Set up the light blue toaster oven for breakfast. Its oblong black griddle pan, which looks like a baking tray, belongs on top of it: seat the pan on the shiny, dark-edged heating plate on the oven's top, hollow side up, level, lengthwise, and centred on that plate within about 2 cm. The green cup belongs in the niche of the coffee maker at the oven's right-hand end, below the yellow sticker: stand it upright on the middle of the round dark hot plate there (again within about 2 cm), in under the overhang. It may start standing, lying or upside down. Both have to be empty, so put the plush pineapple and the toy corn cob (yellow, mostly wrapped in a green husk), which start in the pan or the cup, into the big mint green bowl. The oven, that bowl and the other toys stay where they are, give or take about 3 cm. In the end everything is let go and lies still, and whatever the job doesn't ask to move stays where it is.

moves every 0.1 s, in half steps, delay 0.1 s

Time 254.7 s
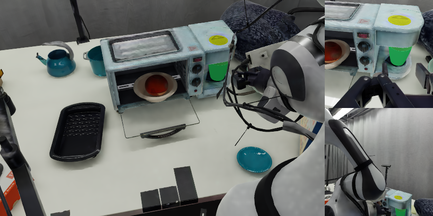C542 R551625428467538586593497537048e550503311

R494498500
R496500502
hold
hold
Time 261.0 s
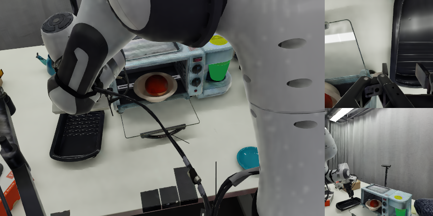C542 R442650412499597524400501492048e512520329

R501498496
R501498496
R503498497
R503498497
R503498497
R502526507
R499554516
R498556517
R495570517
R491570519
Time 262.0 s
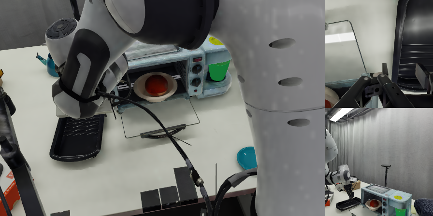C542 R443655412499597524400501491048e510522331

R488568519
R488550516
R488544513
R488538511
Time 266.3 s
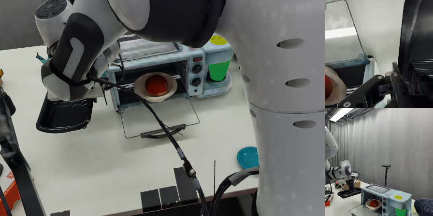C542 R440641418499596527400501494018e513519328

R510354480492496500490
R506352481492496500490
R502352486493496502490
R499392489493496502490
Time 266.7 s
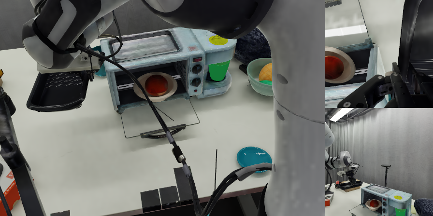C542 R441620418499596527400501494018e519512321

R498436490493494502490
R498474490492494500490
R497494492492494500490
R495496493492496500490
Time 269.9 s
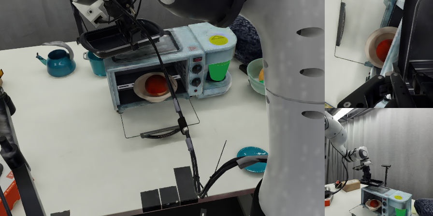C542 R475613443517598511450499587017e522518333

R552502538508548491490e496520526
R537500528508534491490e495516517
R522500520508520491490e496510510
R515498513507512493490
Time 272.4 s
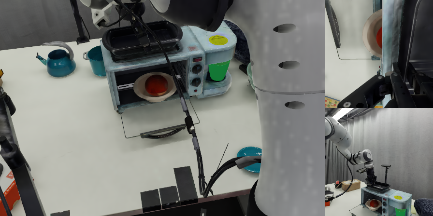C542 R483619449524597509475498597017e521523339

R504524501504500504490
R504524501
R504522501
R504518501504498504490
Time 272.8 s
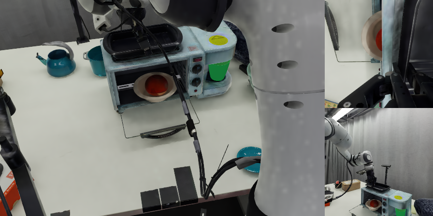C542 R483622449524597509475497597017e521523339

R504512501504498504490
R504508501
R504506501
R504506501
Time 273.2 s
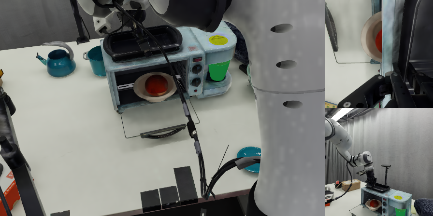C542 R483623449523597510475496597017e521523340

R507504498
R505500497
R505498494
R505498494
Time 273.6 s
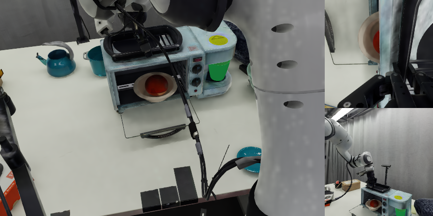C542 R483624450522597511474495597017e521523339

R503498494
R501498496
hold
hold
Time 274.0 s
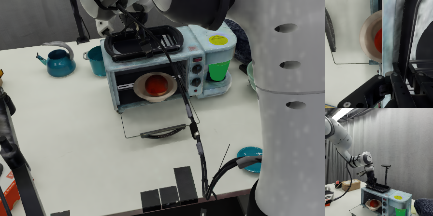C542 R484624449522597511474495597017e522522339

hold
hold
R497498500500500500525
R497498500500500500525
R497498500500500500525
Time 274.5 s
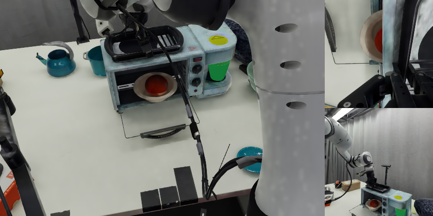C542 R484624449522597511474495597022e522522339

R497502500500500500516
R499506499499500499508
R499508499
R499508499
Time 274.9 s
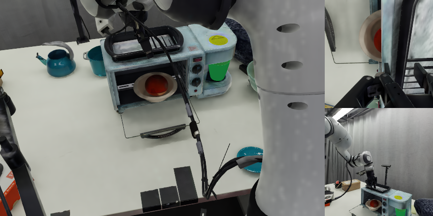C542 R484623449522597512474494596043e522522338

R500508500
R500508500
R500506500
R501504501
R500502503
R496456499
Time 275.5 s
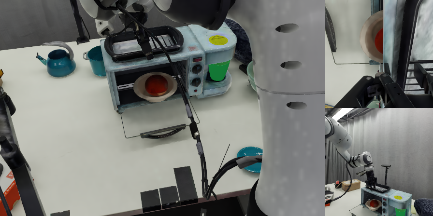C542 R484624449522597511474495596043e522522338

R490410493
R490372478500500500540
R494350459500500500540
R498346439499500501540
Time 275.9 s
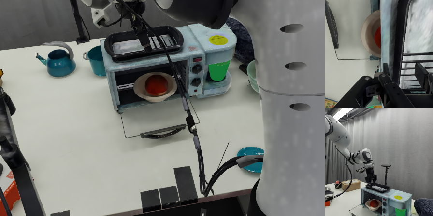C542 R483614448523597511475495597050e522520336

R503350428499498501534
R503398443497498503526
R504444460497498503517
R504484474497498503508
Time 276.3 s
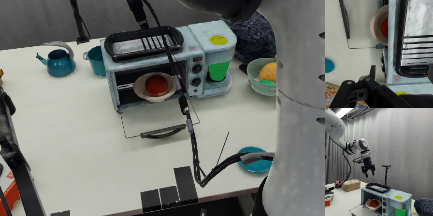C542 R483593441524596513476493597084e525514328

R503506481495498503500
R501508484495498503500
R501504487
R498500490
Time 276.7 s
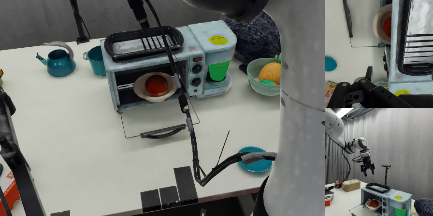C542 R483593440524596512475494597089e526513327

R500496492
R503494494
R503494497
R503496497
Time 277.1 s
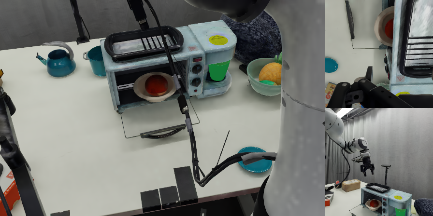C542 R483593439523597511475495597089e526512327

hold
hold
hold
hold
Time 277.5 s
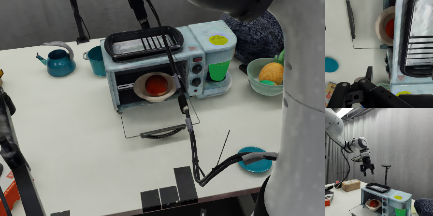C542 R483592438522597510475495597089e526512326

hold
hold
hold
hold
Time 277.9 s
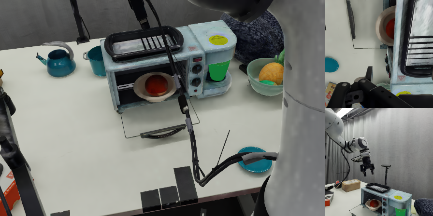C542 R483592438522597510475495597089e526512326

hold
hold
hold
hold
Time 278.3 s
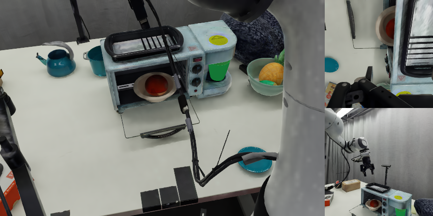C542 R483592438522597510475495597089e526512326

hold
hold
hold
hold
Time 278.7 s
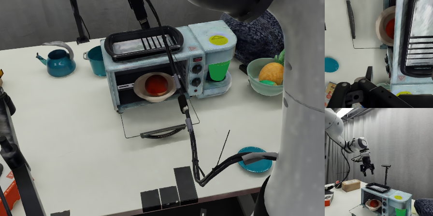C542 R483592438522597510475495597089e526512326

done
